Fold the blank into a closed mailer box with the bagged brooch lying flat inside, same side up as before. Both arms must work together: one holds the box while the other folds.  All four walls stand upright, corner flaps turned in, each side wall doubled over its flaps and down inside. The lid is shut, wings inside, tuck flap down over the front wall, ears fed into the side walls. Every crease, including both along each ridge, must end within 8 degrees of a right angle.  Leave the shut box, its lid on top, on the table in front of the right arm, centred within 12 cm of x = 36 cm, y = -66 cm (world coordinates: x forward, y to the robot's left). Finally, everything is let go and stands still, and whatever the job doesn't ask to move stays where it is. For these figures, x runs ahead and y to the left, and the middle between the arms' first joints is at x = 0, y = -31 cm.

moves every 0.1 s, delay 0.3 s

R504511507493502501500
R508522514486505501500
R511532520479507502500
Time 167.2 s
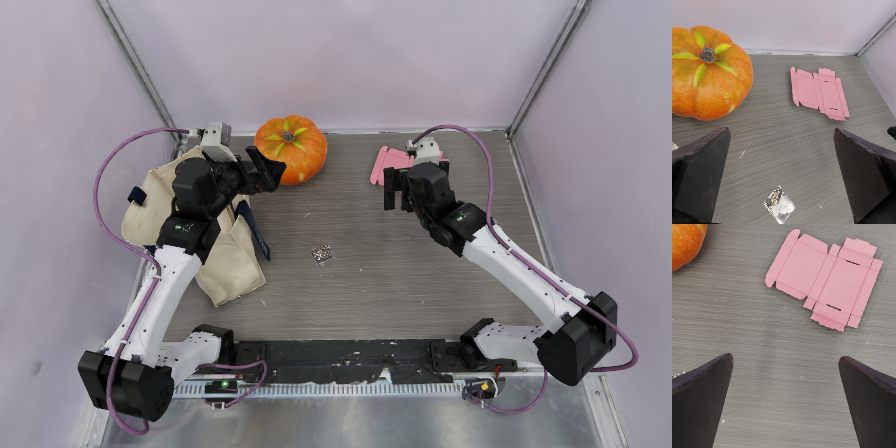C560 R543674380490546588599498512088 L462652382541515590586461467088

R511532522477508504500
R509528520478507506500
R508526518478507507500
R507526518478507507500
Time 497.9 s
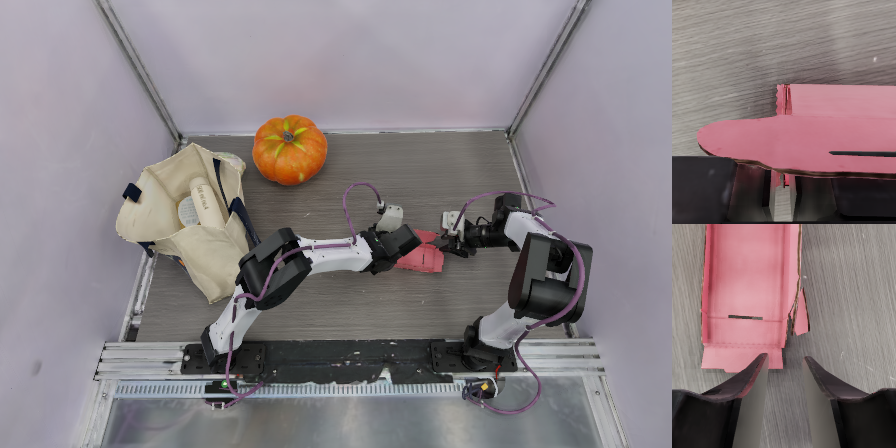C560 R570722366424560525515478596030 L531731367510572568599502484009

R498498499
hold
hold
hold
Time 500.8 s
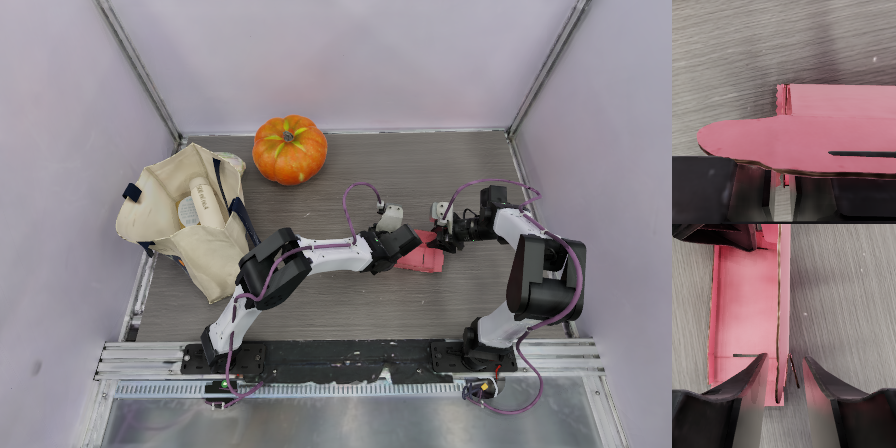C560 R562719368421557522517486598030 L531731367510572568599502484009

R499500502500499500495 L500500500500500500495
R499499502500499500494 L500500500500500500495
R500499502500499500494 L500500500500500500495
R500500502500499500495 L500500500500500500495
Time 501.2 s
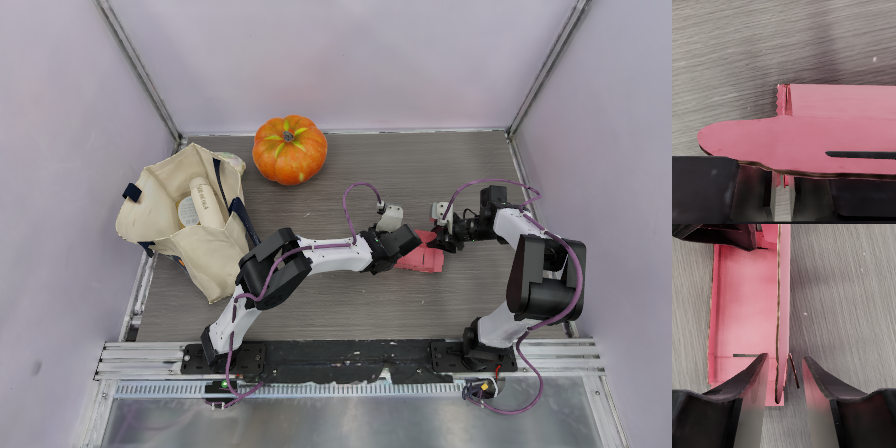C560 R562719368421557522517486598027 L531731367510572568599502484008

R500500502500500500494 L500500500500500500507
R500500502500500500494
R500500502500500500494
R500499502500500500494
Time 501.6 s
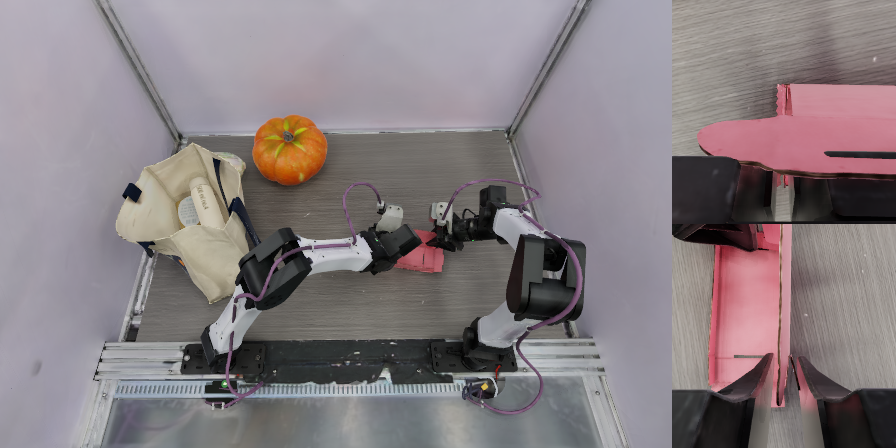C560 R561719367421557522516486598020 L531731367510572568599502484008

R500499502500500500494
R500500502500500500495
R500500501499500500495
R500501500499500500495
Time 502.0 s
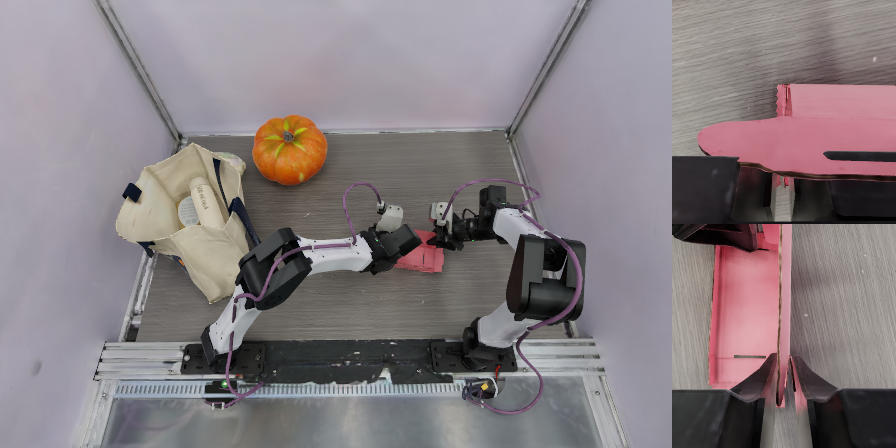C560 R561719368421557522516485598010 L531731367510572568599502484008

R500500500499500500495
hold
hold
hold
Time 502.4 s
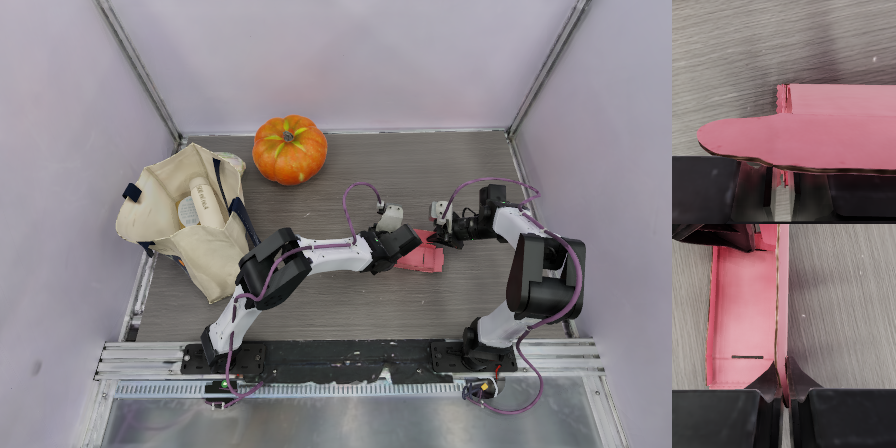C560 R561719368421557522516485598002 L531731367510572568599502484008

R501500501494500501507
R501500503488500502500
R501500505483500503500
R501501504481500504500
R500500502480500504500
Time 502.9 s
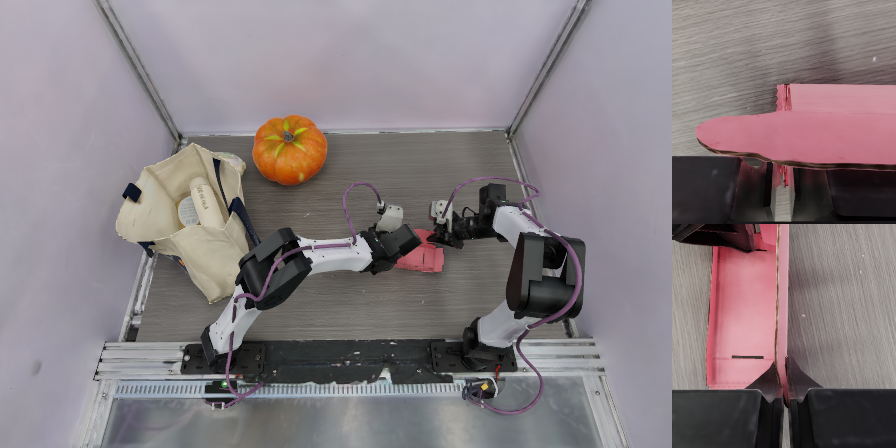C560 R561719369421558520516488598002 L531731367510572568599502484008

R500500501479500504500
R499501501479500504500
R499501501479500504500
R499501500481500504500
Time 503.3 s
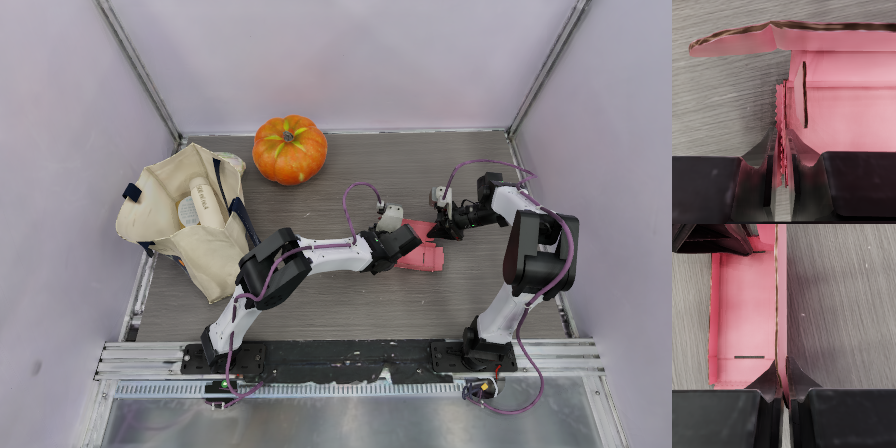C560 R562719372419558509516507598002 L531731367510572568599502484008

R499501499481500504500
R498501498487500503500
R498500496492500503500
R498500496497500502500
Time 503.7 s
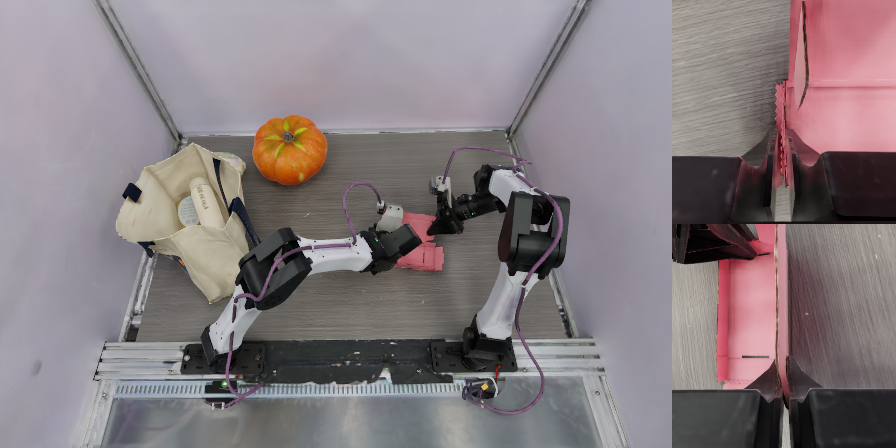C560 R562719374418557498516527595002 L531731367510572568599502484008

R498500496
R498500496
R498500496
R498500496
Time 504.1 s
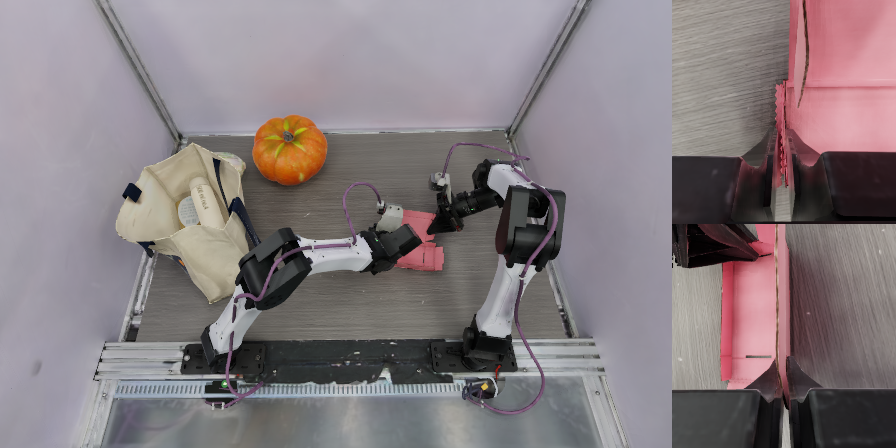C560 R562719375417556494515533593002 L531731367510572568599502484008

R498500496
R498500496
R498500496
R498500496
R498500496
R498500497
R499500497
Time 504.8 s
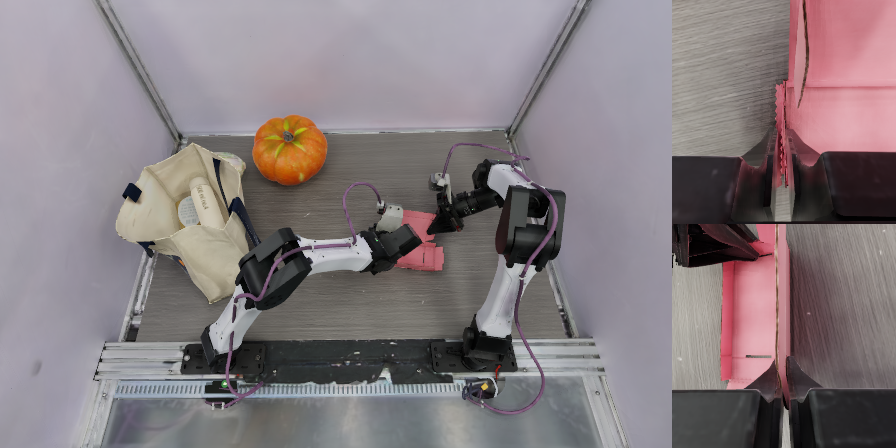C560 R562719374417555494515533593002 L531731367510572568599502484008

R499500497
R499500498
hold
hold
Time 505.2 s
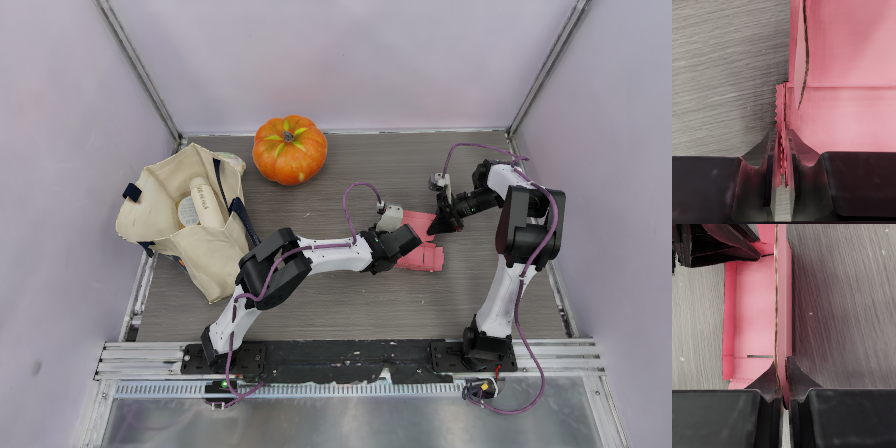C560 R562719374417555493515534593002 L531731367510572568599502484008

R500500502
R500500502
R500500502
R500500502
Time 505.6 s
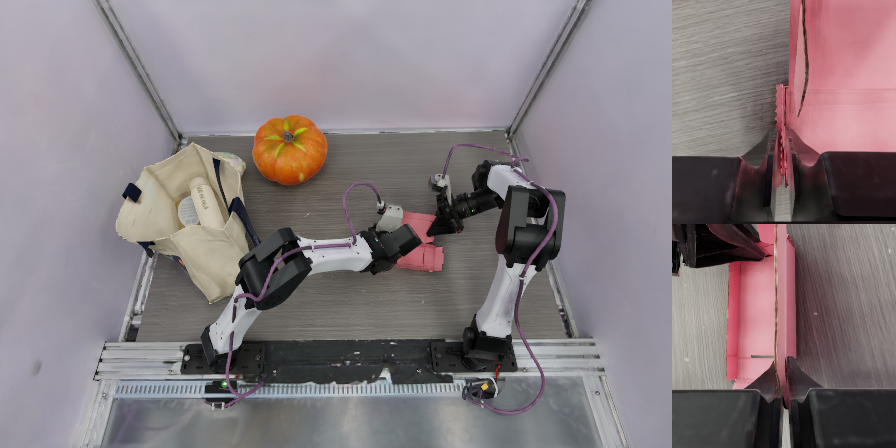C560 R562719373416554493515536592002 L531731367510572568599502484008

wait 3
R500500502
R499500502
R499500502
R498500502
R498500502
R498501502
R498501502
R498501502
R499501502
R499501502
R499501502
R499501502
hold
hold
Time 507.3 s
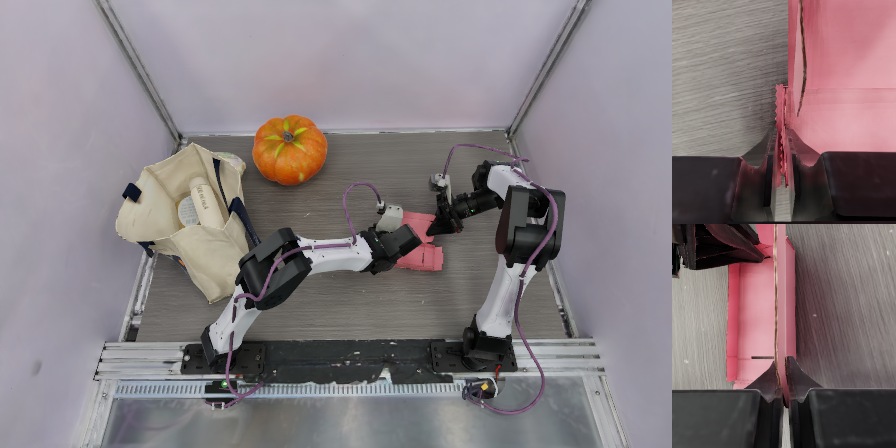C560 R562719373416554493515536592002 L530731367510572568599502484008

L501500500500500501500
hold
L501500500500500503500
L501500501500500504500
L501500501501500504500
L502502502501499505500
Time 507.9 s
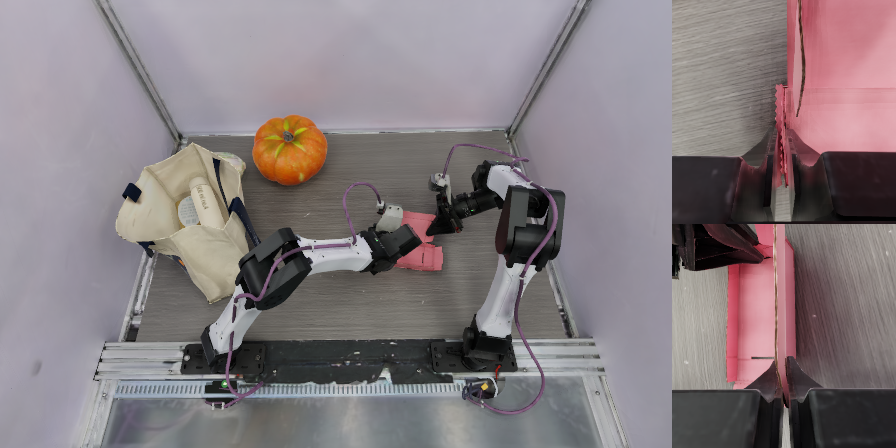C560 R561719374416554493515536592002 L530731367509572568599503484008

R502501499 L503504502502500505500
R503501499 L504505502502500505500
R503500499 L504506502502500504500
R502500499 L504506501502500503500
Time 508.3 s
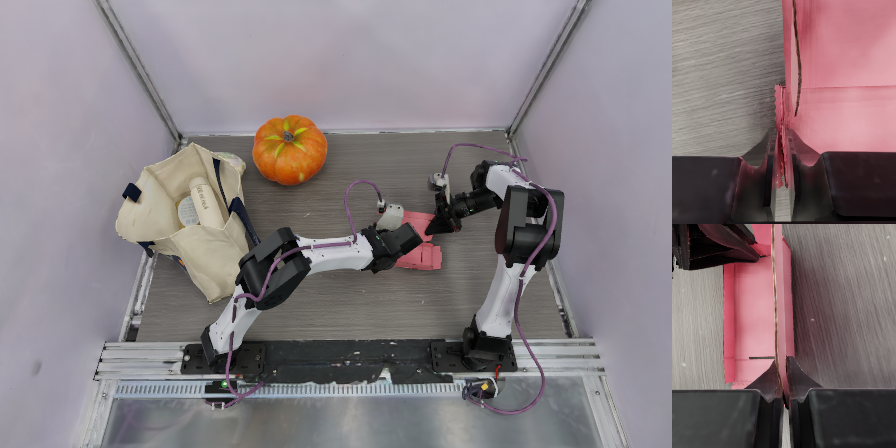C560 R561719374416553494515535593002 L530730367507573568599505484008

R502500498 L504506501502500503500
R503501498 L504506501502500502500
R503501498 L504506501
R503500498 L503505500
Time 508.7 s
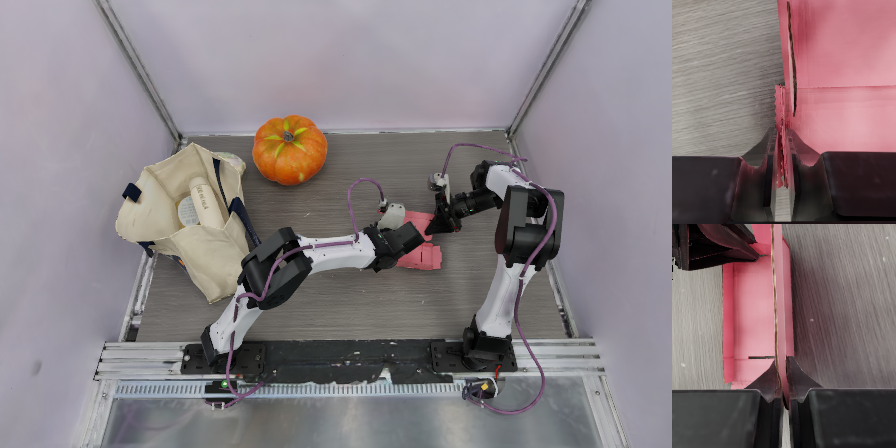C560 R561719374416553494515534593002 L530730367505574567598508484008

R503500498 L503504500
R503501498 L503502500
R503501498 L502502500
R502501498 L502502500
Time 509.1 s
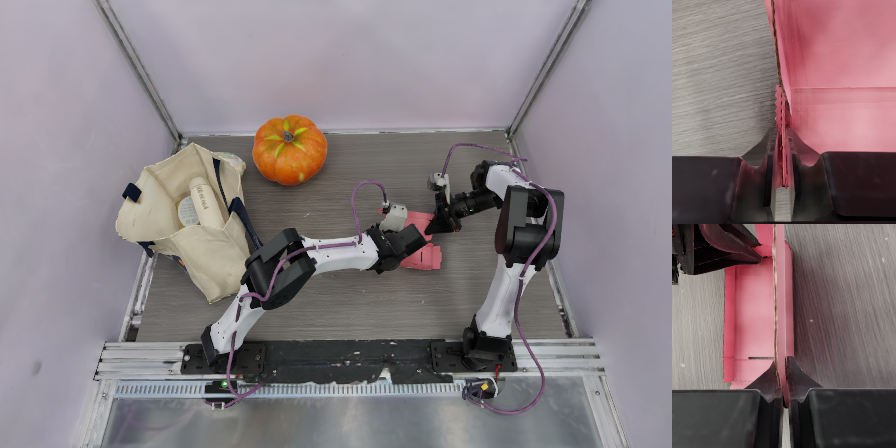C560 R561719374415553494515534593002 L530731368503572569598511484008

R502501498 L502501500
R502501498 L502501500
R502501498 L502501500
R502501498 L502501500
R502501498 L502501500
R502500498 L502501499
R502500498
R502501498
R502501498
R502500498
R502500498
R502501498
R502501498
R501500499
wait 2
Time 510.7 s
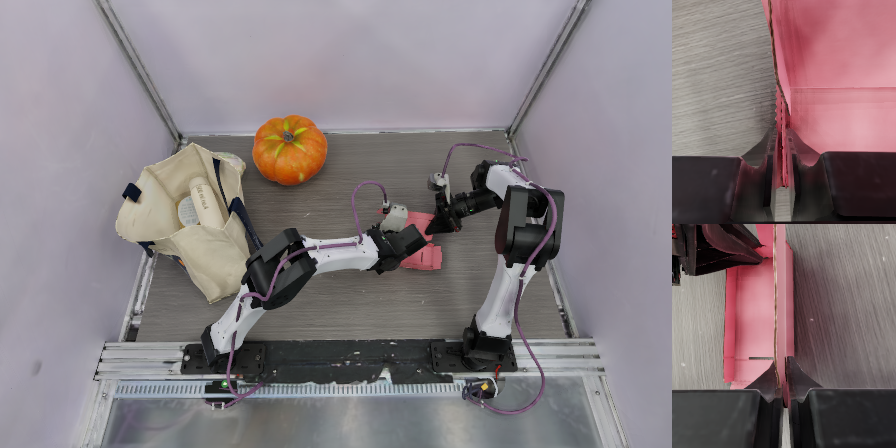C560 R561719374416553494515535593002 L530731368503572569598510484008

hold
L499500500501500500515
L499500501501499500515
L498500500500499500512
L493501499500499503500
L492501499500500503500
L492501499500500504500
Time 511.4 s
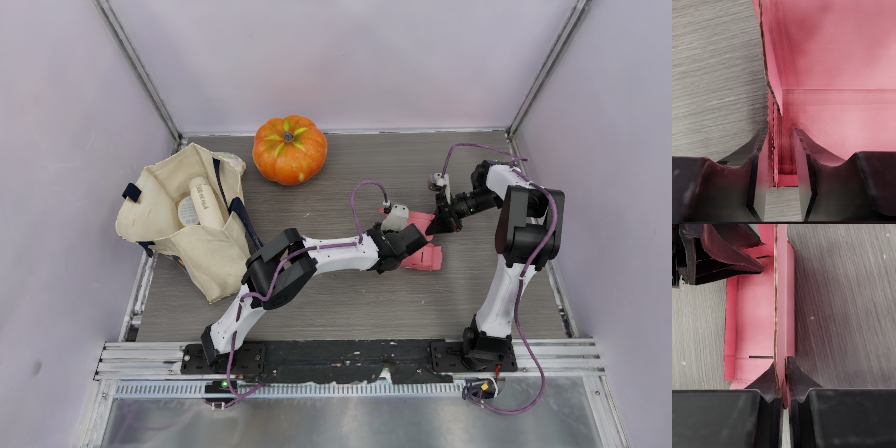C560 R561719374416554493515535593002 L532731368506572569598507484023

L492501499500500503500
L492500499500500504500
L493500499500500503500
L493500499500500504500
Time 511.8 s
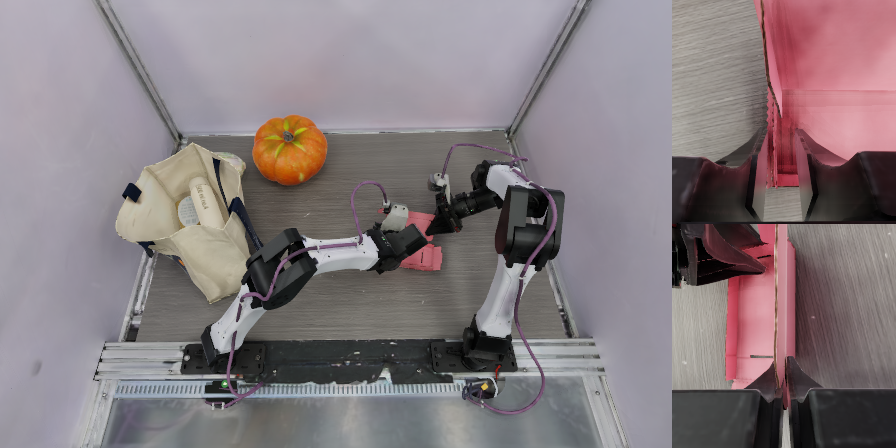C560 R561719374416554493515535592002 L532731368506572569599507484023

L493500499500500503500
L493500499500500503500
L493500499500500503500
L494499500
L495498500
L496498500
L496498500
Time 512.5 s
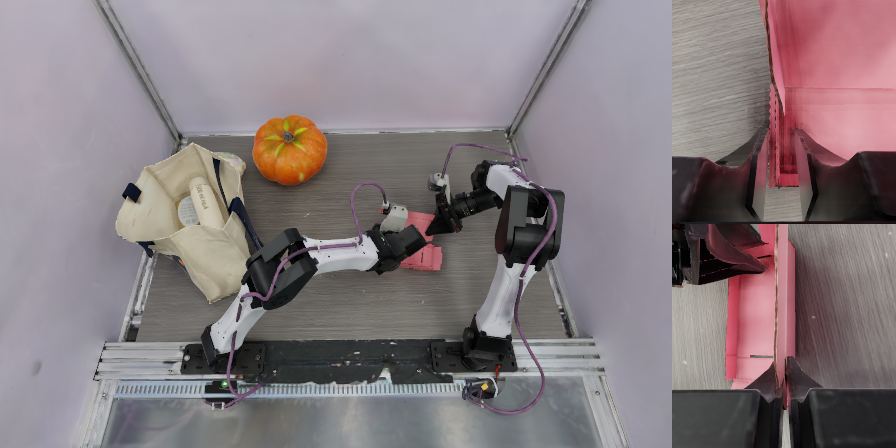C560 R561719374416554493515535592002 L532732368506572569598507484023

L496498500
L497498500
L497498500
L498498500
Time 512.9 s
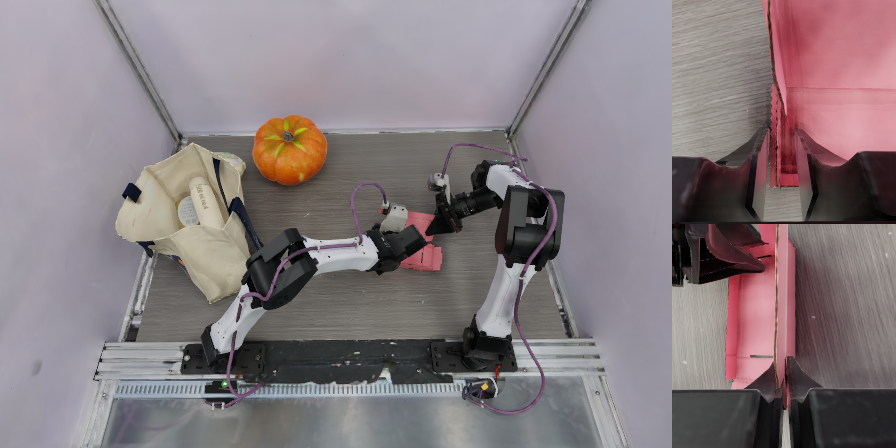C560 R561719374416554493515535592002 L531732368505572569598508484023

L499498500
L500498500
hold
L501498501
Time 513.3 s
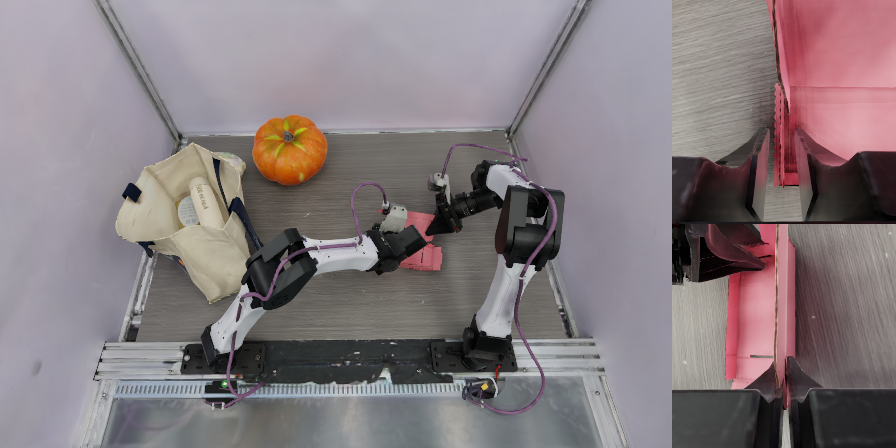C560 R561719374416554493515535592002 L530732368504572569598509484023

L502498501
L502499501
L502499500500500499540
L502499500500500499540
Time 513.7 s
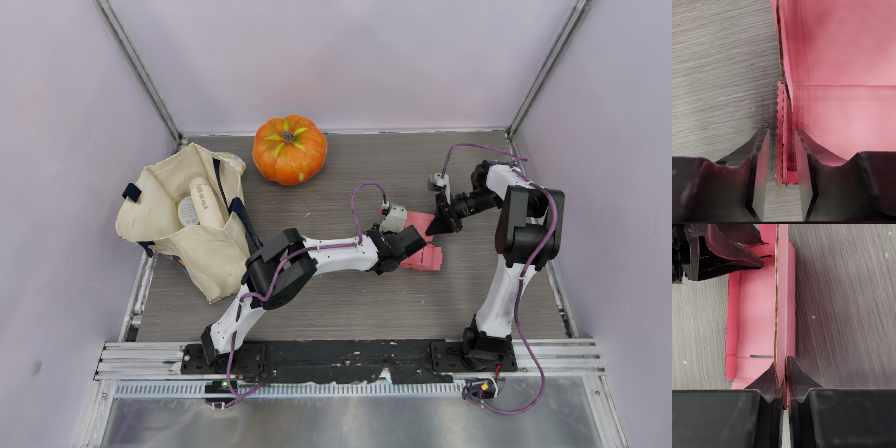C560 R561719374416554493515535592002 L530732368504572569598510484023

L502499500500500499538
L502500500500500499510
L502501500500500499506
L502501500
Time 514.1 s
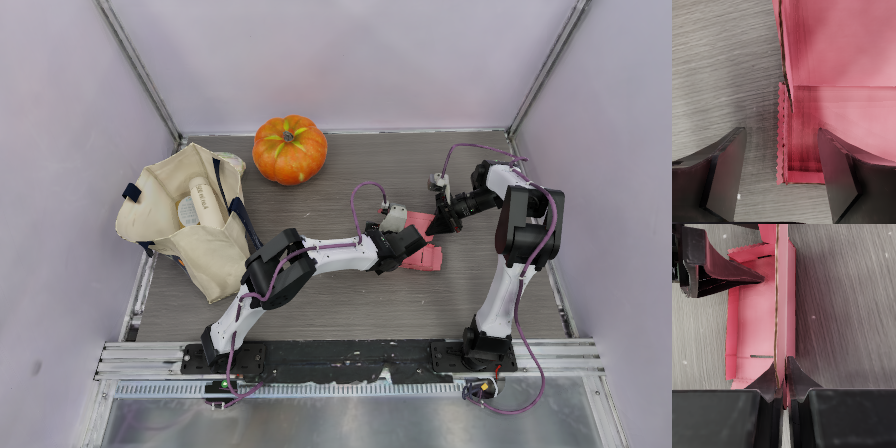C560 R561719374416554493515535592002 L530731368504572569598510484063

L502501500
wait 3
L499501500
L497501499499500498500
L495501499
L493501498499500497500
L493501497499500497500
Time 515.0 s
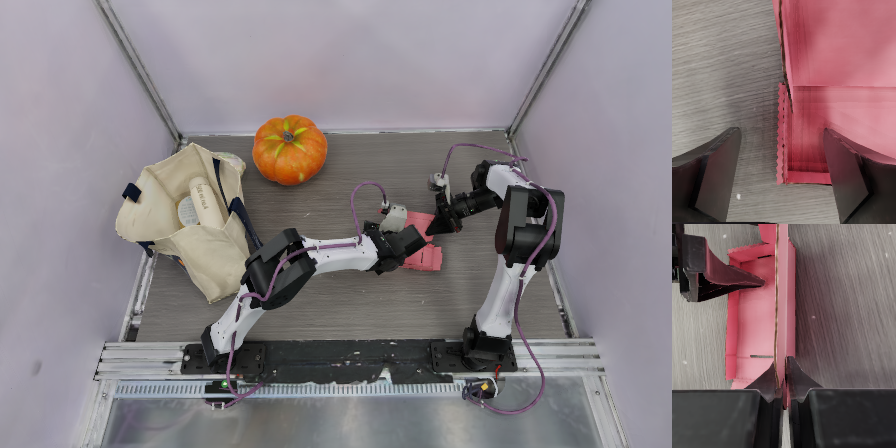C560 R561719374416554493515535592002 L530731368504572569598510484070

L493502497499500497500
L495503499
L497504500
L498506500
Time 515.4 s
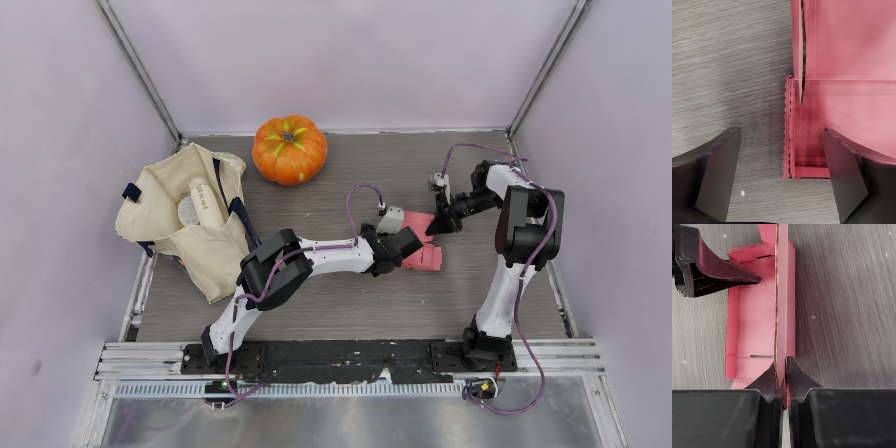C560 R561719374416554493515535592002 L528731367505572569598508484070

L498508500
L498509500
L497511500
L497511500
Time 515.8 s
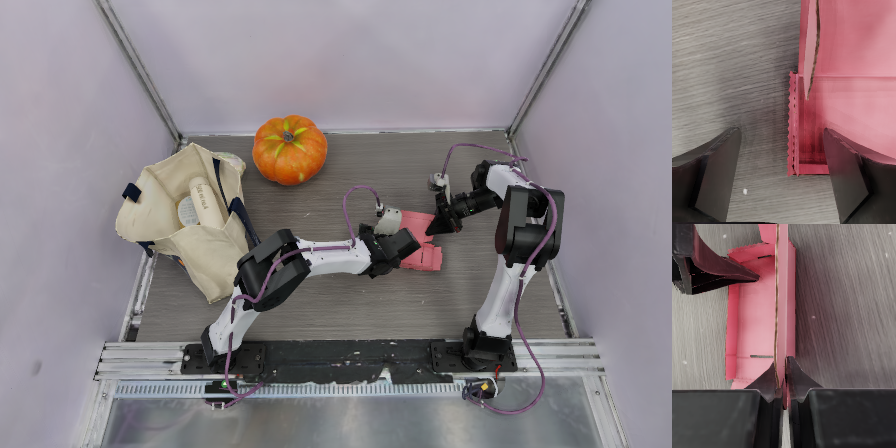C560 R561719374416554493515535592002 L528732366506571570598507484070

L496511500
L496511499
L496511499
L496511499
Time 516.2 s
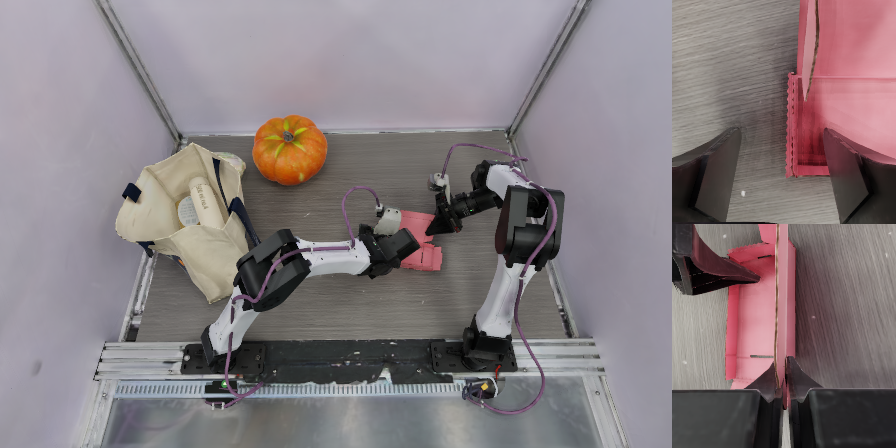C560 R561719374416554493515535592002 L528732366507571570599506484070

L495510499497500501500
L495510499497500501500
L495510499497500501500
L496510499497500502500
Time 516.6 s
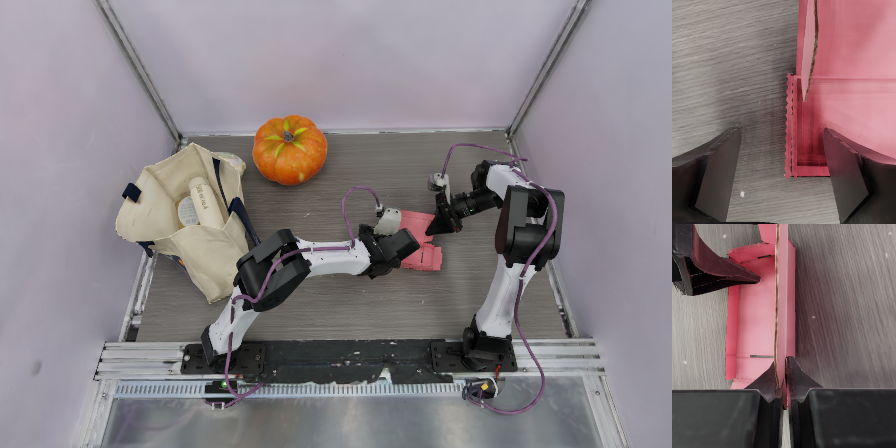C560 R561719374416554493515535592002 L528732366508571570599505484070

L496509499498500502500
L496509499498500502500
R500500500500499500524 L496509499498500502500
R500500500500498500524 L496509499498500502500
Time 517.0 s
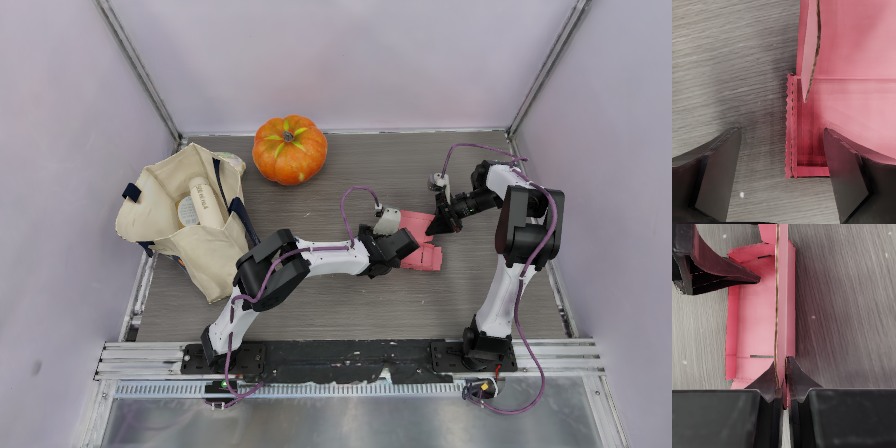C560 R561719374416554493515535592002 L528732367508571570599504484070

R500500500500498500519 L496509499498500502500
R500500500499497500500 L496509499498500502500
R507500499 L496509499498500502500
R512500498 L496509499498500502500
R518499495 L496509499498500502500
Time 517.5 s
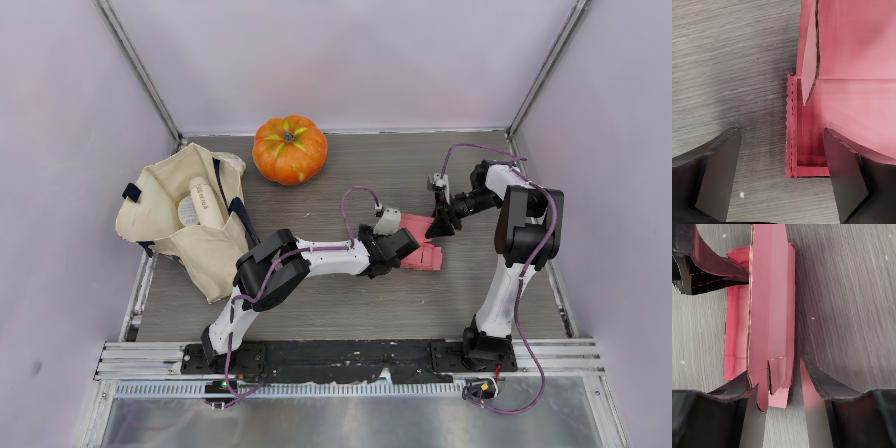C560 R561720374416554493514534593025 L528732367508571570599504484070

R520499493 L496509499498500502500
R521498494 L496509499498500502500
R517499494 L496509499498500502500
R511499495 L496509499498500502500
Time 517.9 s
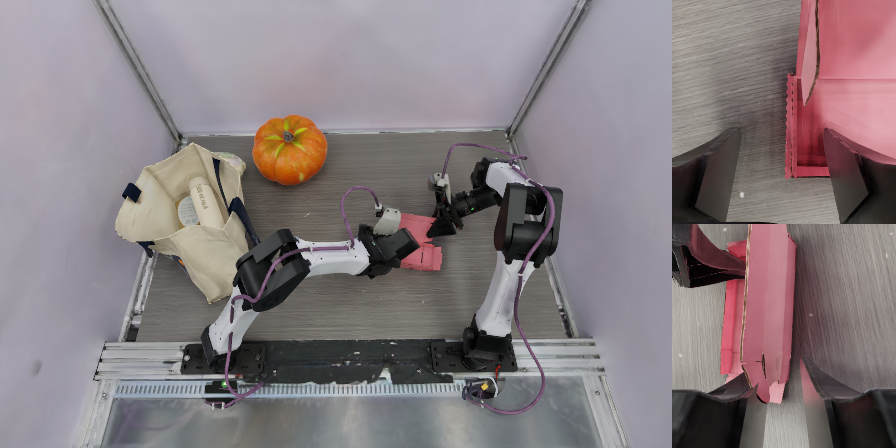C560 R564720374416554491511534593025 L528732367508571570599504484070

R509499494499502498500 L496510499498500502500
R510499493501504497500 L495509499498500502500
R512499493502505495500 L495510499498500502500
R513498492503507494500 L495509499498500502500
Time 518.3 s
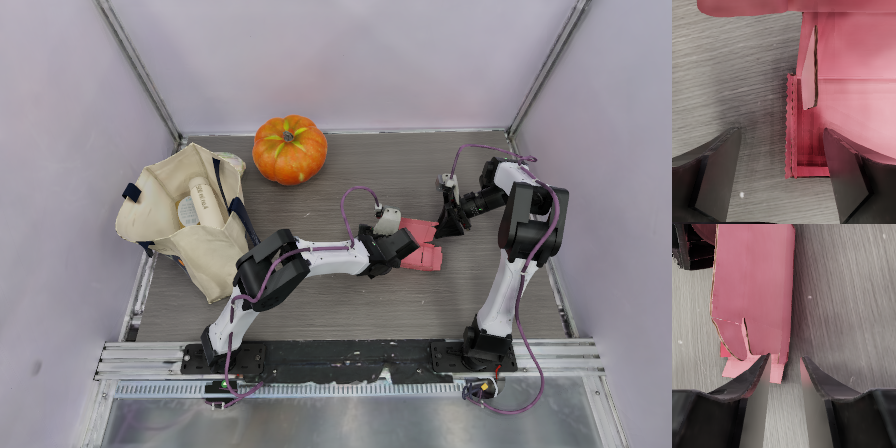C560 R567720374417554491511534593025 L528732367508571570599504484070

R511495496504506494500 L495509499498500503500
R508494498503505496500 L496509499497500503500
R506496499502503497500 L496509499497500503500
R505498498500503499500 L496509499498500503500
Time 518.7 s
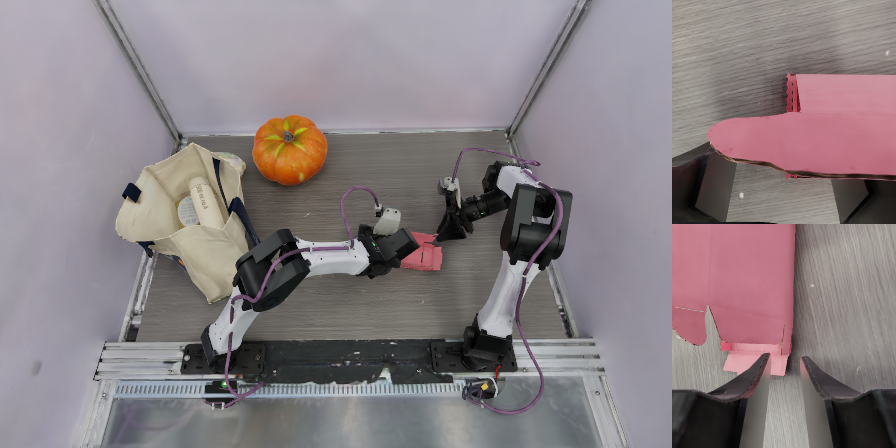C560 R569721372418557493515533593025 L528732367509571570599504484070

R504498497 L495509499498500503500
R504497496 L495509499498500503500
R503497497 L495509499497500503500
R502496498 L496509499497500503500
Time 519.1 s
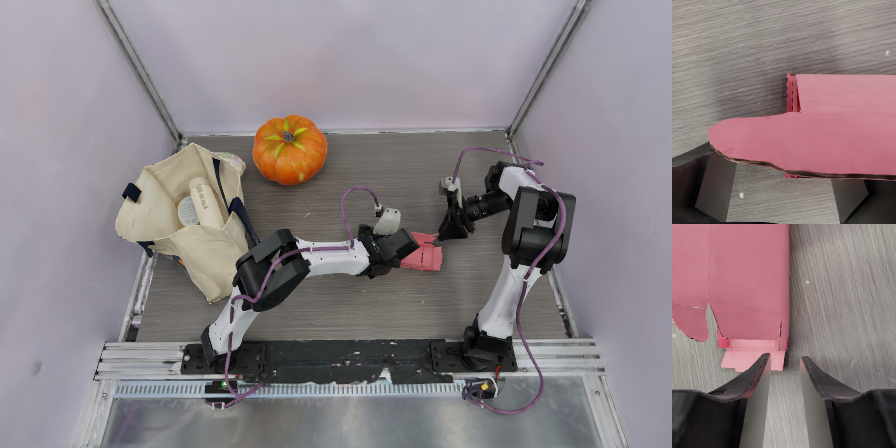C560 R570721373419559496516530594025 L528732367509571570599504484070

R501497500 L495509499498500503500
L496509499498500503500
L496509499497500503500
L495509499497500503500
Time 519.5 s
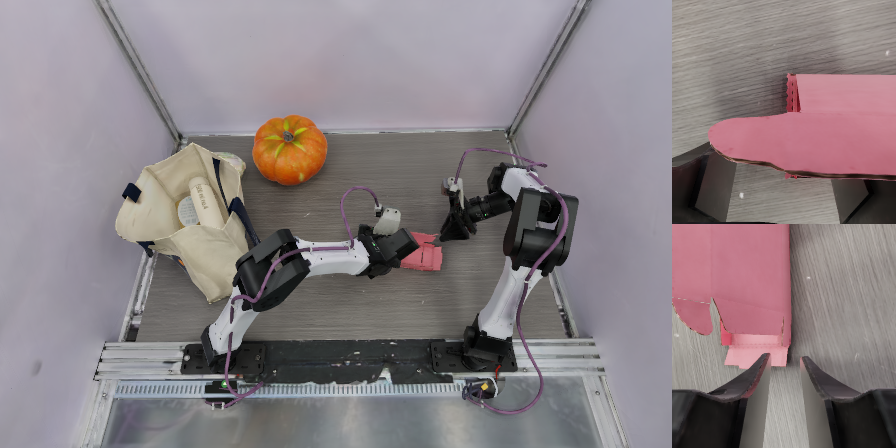C560 R571720372419559497519530594025 L528732367509571570599504484070

L496509499498500503500
R500502500496507500495 L496509500496500503500
R501503501493514500495 L496510501494500503500
R502503501490520500494 L497510502492500503500
R502501505490524500494 L497510502491500504500
R502500509490525500495 L497509503490499504500
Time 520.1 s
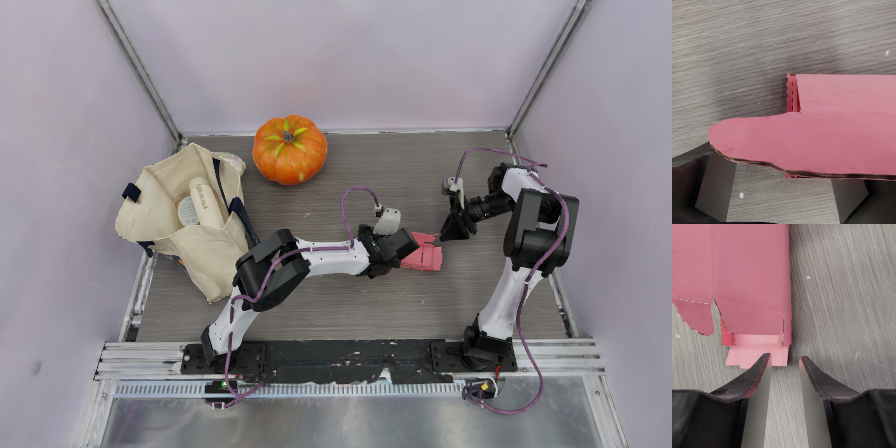C560 R571721371419559498523533592021 L528732367509571570599504484070

R501500510490526500494 L497509503491499505500
R501501512490527501494 L498509503491499505500
R501501511490527501494 L498509503491499505500
R502501512490527501495 L498509503491499504500
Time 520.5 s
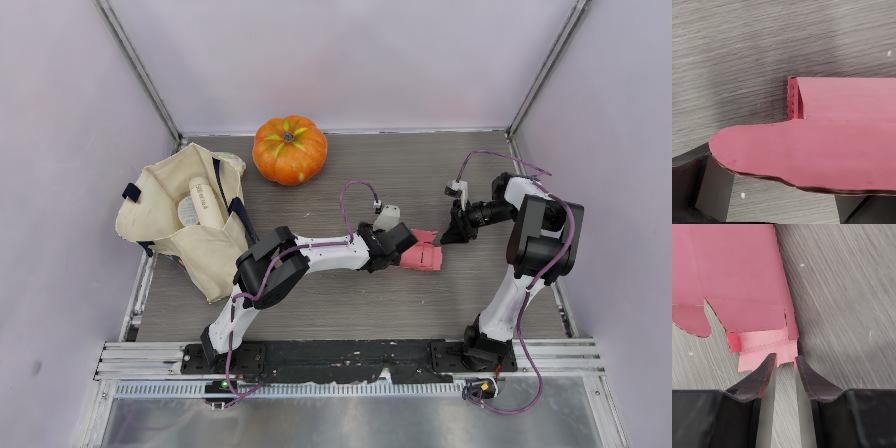C560 R572722370421561508540541582015 L528732367509575565599503483070

R503501513490527500495 L498509504491499504500
R505502513490527500495 L498509503492499504500
R506503513490527499500 L498509504492499504500
R506503513490527499500 L498509503492499504500
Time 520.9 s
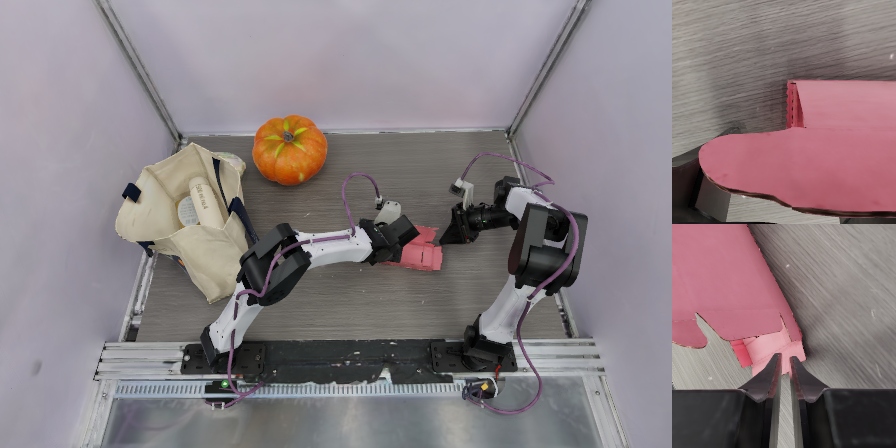C560 R572722369425563519558551563006 L529732368508580560598503483070

R506503513491527499500 L498509503491499504500
R506503513491527499500 L498509504491499504500
R506502513491527498500 L498509504491499504500
R507502514491527498500 L498509503491499504500
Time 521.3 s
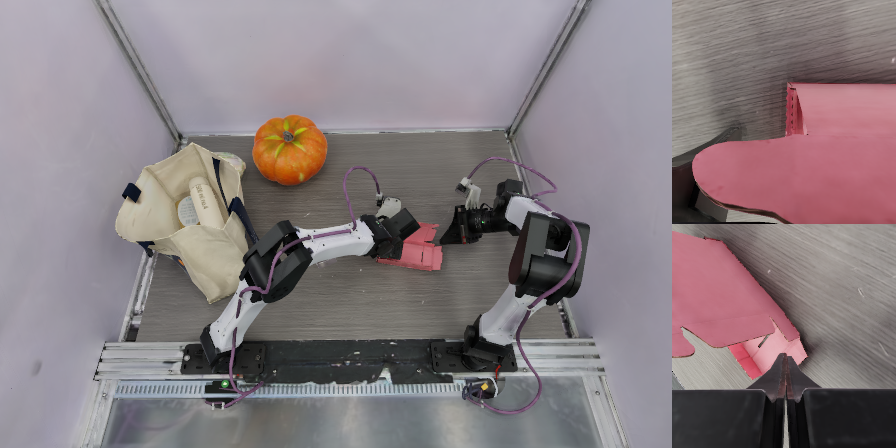C560 R572724370431567529572557540000 L529732369507583555599503483070

R507502514491527498500 L497509502491499504500
R506503513491527498500 L496509501493499504500
R505504513491526498500 L495509500495499504500
R504502512494519498500 L495509500497499504500
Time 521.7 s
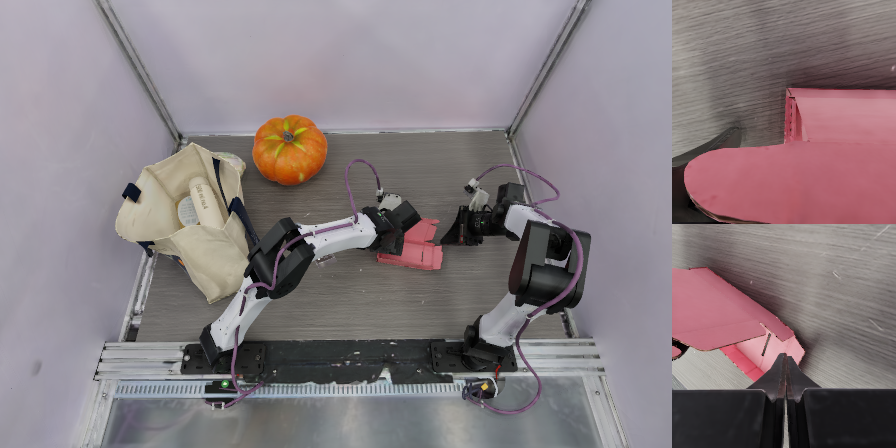C560 R574725370442572537580559510000 L530733371506587548599502483070

R503500512498512498500 L494510500498499504500
R502499511501506498500 L494510500498499504500
R501499510503502498500 L494510500498499504500
R500499509504501498500 L494510500498499504500
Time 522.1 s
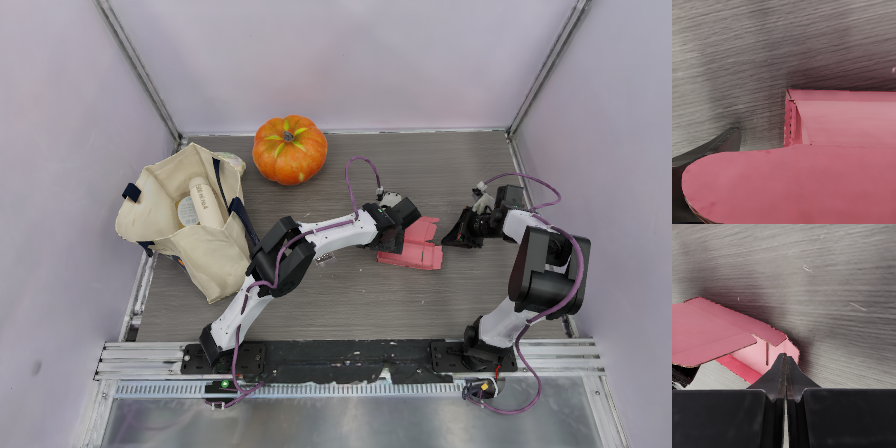C560 R575726371451577541580559487000 L530733371506588546599502483070

R500499509504500498500 L494510500498499504500
R500499508504499498500 L495509500498499504500
R500499506503499499500 L495509500498499504500
R500499504 L495509500498499503500
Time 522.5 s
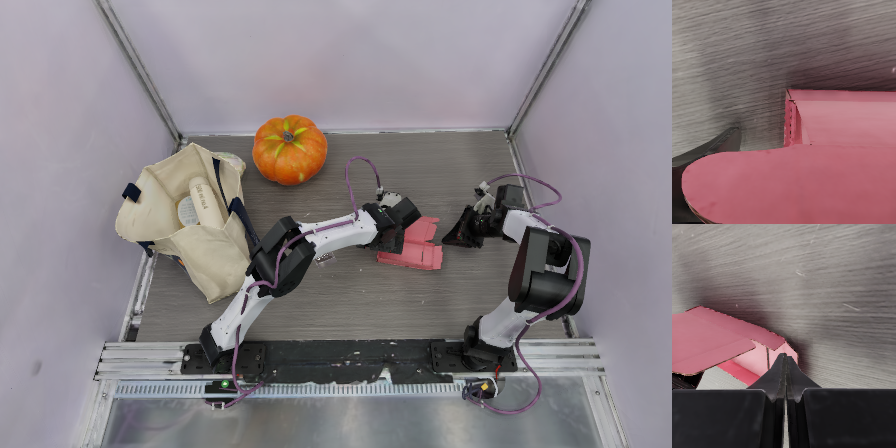C560 R575726372452577542580558484000 L530733371506588546599502483070

R500499502 L495509500499499503500
L495509500
L495509500
L495509500
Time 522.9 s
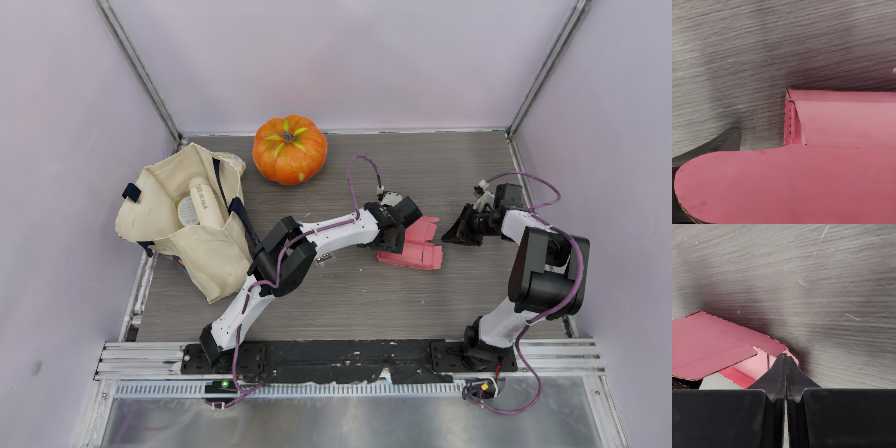C560 R575726373453577544581558486000 L530733371505589546599503483070

R493508505500499503500 L495509500
R487516511501499506500 L495509500
R484517511500499506500 L495509500
R483518507499500506500 L495509500
R484512502499500505500 L495509500
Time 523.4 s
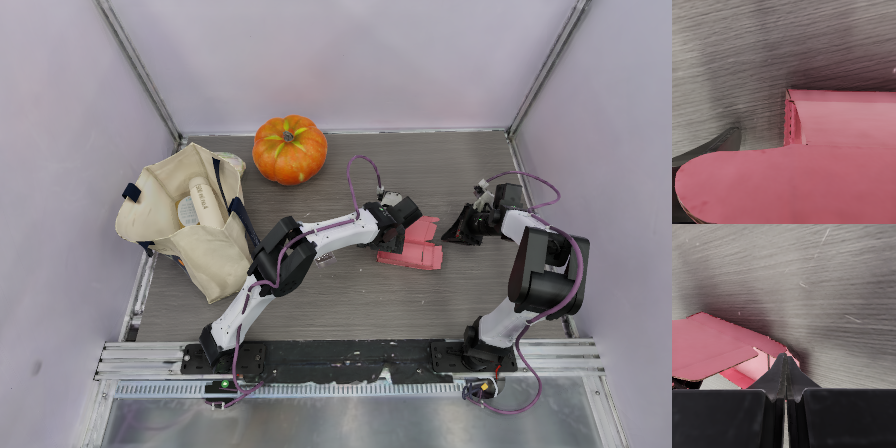C560 R575726374453576544581558487000 L530733371505589546599503484070

R484508501500500504500 L495509500
R487507497499501503500 L495509500
R488507493498501503500 L495509500
R493506490500503502500 L495509500
